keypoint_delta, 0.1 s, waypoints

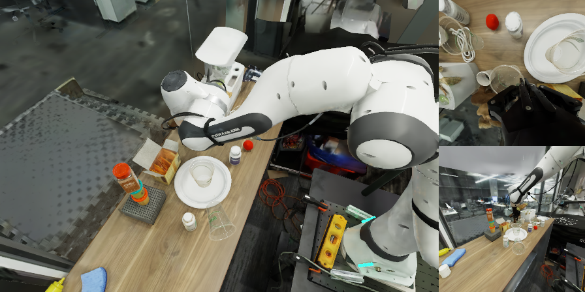R -86 716 530, 9 98 19, -39 21 -90, 2. Camera 835, 0 82 57, 100 0 0

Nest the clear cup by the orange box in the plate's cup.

R500500501498500495502498503
